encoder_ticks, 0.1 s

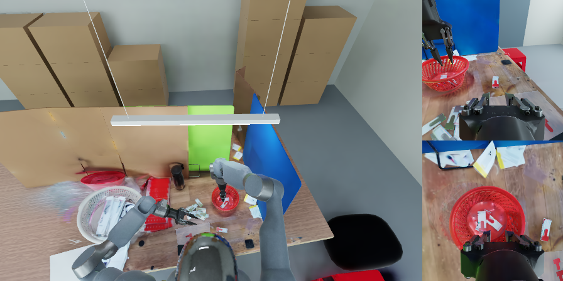R joints 45 90 -116 58 -115 27 58, 558 -60 91, -8 -7 -99, -99 -7 9, 31. L joints 29 -39 18 -83 -31 -4 69, 410 93 90, -8 -88 -47, -100 9 0, 33. Camera -73 -11 1296, 68 3 -73, 4 -100 0
2557,3077,724,2711,736,2351,2709,31,2377,1610,2251,1108,1695,2008,2833,33

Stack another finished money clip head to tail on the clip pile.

2501,3093,725,2618,699,2318,2745,31,2377,1610,2251,1108,1695,2008,2833,34
